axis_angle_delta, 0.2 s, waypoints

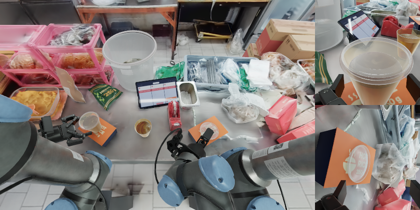R 273 -193 149, 66 -56 -50, 38 -32 86, 88. L 351 342 120, 47 -81 -35, -87 -50 0, 87. Camera 74 6 744, 52 1 -85, -1 -100 -2

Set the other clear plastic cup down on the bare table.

right position: 0.0 0.0 0.0
left position: 0.3 -0.5 -0.3; rotation: -0.94 0.13 -0.30 0.2; gripper: 8.7
